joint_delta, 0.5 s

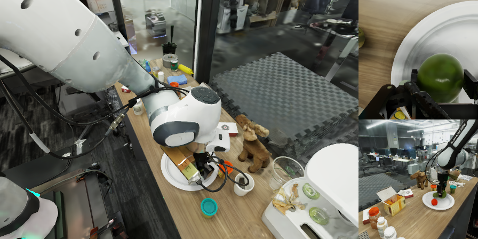R joints -5 20 -4 -127 1 146 -22, 538 -94 39, -3 -1 -100, -18 98 0, 57. Camera 342 -364 644, 31 62 -72, 89 -45 0

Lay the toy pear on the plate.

R497506502497513525494460
